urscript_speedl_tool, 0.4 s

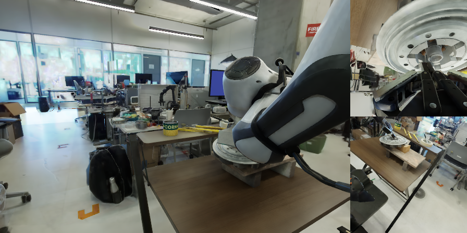R 263 197 575, 38 67 64, -87 1 49, 3. Camera 358, 0 20 98, 100 -2 0

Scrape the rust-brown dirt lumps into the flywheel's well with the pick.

speedl(in_tool([0.001, -0.001, 0.001, 0.00, 0.00, 0.00]), a=5)
rq_move(254)
